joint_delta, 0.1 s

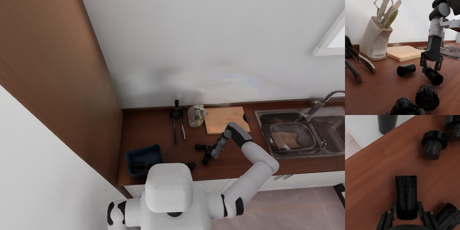R joints 74 56 -103 -69 12 -48 65, 376 -272 38, -24 42 -88, 62 76 20, 40. L joints 29 11 27 -99 -2 -11 -18, 306 -50 33, 68 -71 -17, -69 -71 15, 56. Camera -112 15 1281, 57 -4 -82, -7 -100 0

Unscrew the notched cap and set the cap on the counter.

R506492474507496495479460 L492496500515498487499464
